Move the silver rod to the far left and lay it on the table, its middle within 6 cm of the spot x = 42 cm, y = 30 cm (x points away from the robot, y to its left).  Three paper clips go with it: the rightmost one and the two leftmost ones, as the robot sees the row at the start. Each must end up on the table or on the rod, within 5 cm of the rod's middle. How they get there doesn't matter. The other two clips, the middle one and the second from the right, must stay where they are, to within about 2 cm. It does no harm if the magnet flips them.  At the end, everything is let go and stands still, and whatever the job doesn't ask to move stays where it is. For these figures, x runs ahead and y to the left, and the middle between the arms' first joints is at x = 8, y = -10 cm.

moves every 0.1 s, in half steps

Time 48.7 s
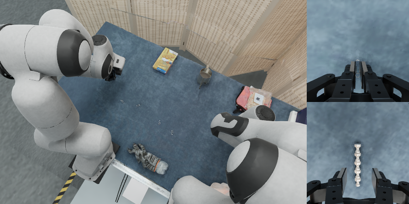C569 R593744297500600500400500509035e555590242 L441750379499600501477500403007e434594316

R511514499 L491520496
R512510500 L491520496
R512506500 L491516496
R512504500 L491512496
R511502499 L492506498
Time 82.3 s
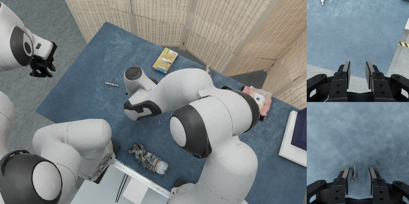C569 R477752341498600499541500409025e533610279 L390681351499600500476500403022e428596239

R501460506
R500472504
R502484504
R502492504
R502498504
R503500505
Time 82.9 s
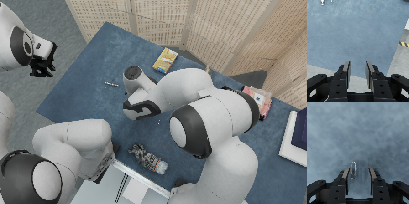C569 R477752341498600499541499409025e533610279 L390681351499600500476500403022e428596239

R504502507
R503500510
R502498512
R502500512
R502500512
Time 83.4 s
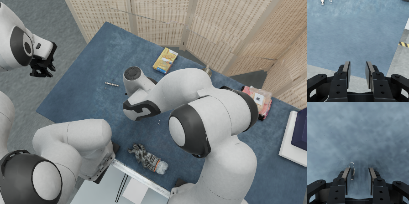C569 R477753341499600498541499409025e533611279 L390681351499600500476500403022e428596239

R504502511
R504502511
R504504511
R503504510
R503504510
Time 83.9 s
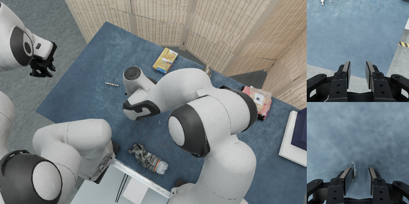C569 R477754341499600498541499409025e533611280 L390681351499600500476500403022e428596239

R505502509
R505500509
R505500509
R505500509
R505500509
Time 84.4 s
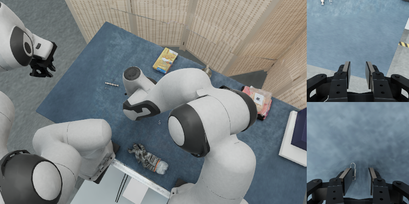C569 R477754341499600498541499409025e533611280 L390681351499600500476500403022e428596239

R505500509
R505500509
R505500509
R505500509
R505500509
R505500509
R505500509
R505500509
R505500509
R505492509
R505484509
R505476509
R505468509
R504460507
R506454506
R504456507
R505460509
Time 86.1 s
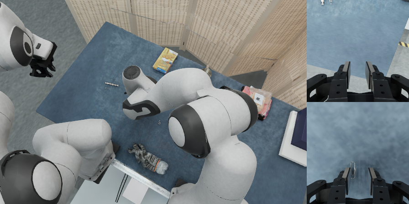C569 R476752343499600500541500409025e533610279 L390681351499600500476500403022e428596239

R505472509
R504484507
R505490504
R504496503
R505500504
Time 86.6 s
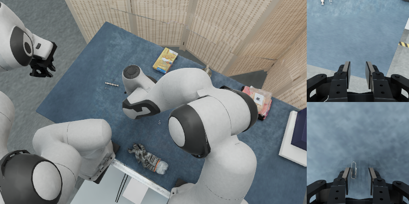C569 R476752343499600499541500409025e533611279 L390681351499600500476500403022e428596239

R504502507
R503500510
R501498511
R501498511
R501500511
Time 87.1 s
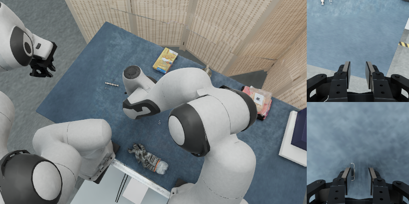C569 R476753343499600499541499409025e533611280 L390681351499600500476500403022e428596239

R502502508
R502502508
R502504508
R502504508
R504502507
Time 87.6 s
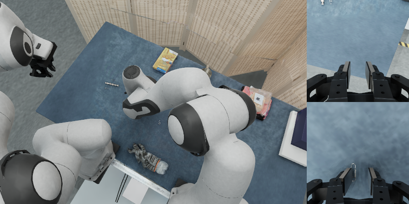C569 R476754343499600499541499409025e533612280 L390681351499600500476500403022e428596239

R503500505
R503500505
R503500505
R503500505
R503500505
R503500505
R503500505
R503500505
R503500505
R503500505
R503500505
R503500505
R503500505
R503500505
R502496504
R500494500
R500488500
R500482500
R500478504
R501474511
R501474513
R500474516
R501476513
